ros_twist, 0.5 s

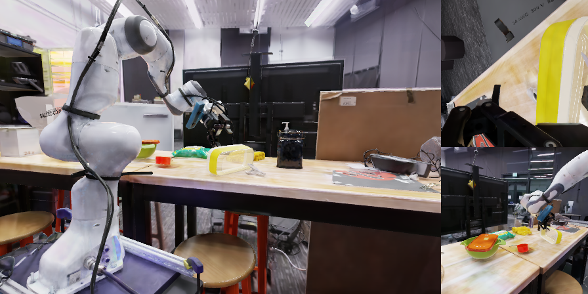R 480 -169 131, -37 -70 -62, 23 57 -79, 88. Camera -391 -571 232, 89 44 -13, 44 -90 1

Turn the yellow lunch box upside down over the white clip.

twist: {linear: {x: -0.005, y: -0.011, z: 0.009}, angular: {x: 0.64, y: -0.22, z: -0.05}}
gripper: {position: 0.088}
